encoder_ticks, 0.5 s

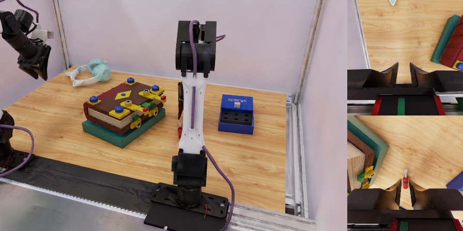R joints 12 109 77 -44 -18 -5, 351 -185 52, 15 34 -93, 34 -90 -27, 22. L joints 6 63 59 -50 4 5, 263 324 181, 58 -1 -82, -1 -100 0, 35. Camera -556 -440 623, 81 26 -52, 30 -95 0
2183,3293,2925,1549,1844,1991,22,2117,2768,2723,1474,2088,2109,35

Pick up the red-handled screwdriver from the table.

2176,3312,2873,1620,1820,2003,22,2117,2768,2723,1474,2088,2109,36
